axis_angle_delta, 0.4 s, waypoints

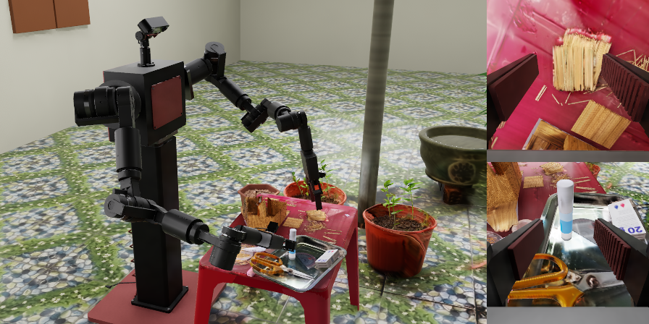R 577 -297 92, 17 85 -50, 98 -19 0, 56. L 588 120 52, 18 10 -98, 47 -88 0, 67. Camera 939 -1676 886, -32 88 -34, 94 34 0

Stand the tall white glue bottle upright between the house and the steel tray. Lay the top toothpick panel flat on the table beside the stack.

right position: 0.3 1.7 -1.2; rotation: -0.52 0.60 -0.60 0.2; gripper: 5.6
left position: 0.0 0.0 0.1; rotation: 0.58 -0.81 0.02 0.4; gripper: 6.8
